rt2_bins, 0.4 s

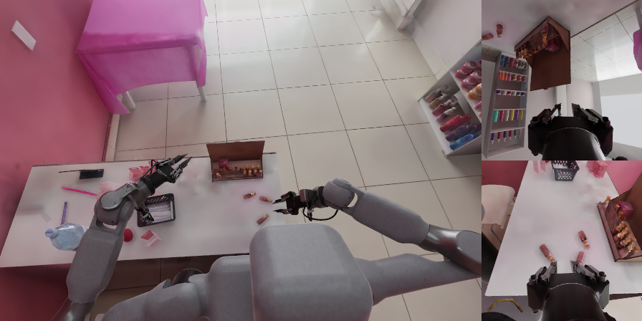R 288 -88 62, 7 63 -78, 99 2 10, 27. L 445 239 267, 71 -64 -31, 67 74 1, 21. Camera 52 53 1045, 43 -1 -90, -5 -100 -1

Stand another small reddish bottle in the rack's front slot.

0 121 134 120 128 136 169 179 128 133 133 128 128 128 196
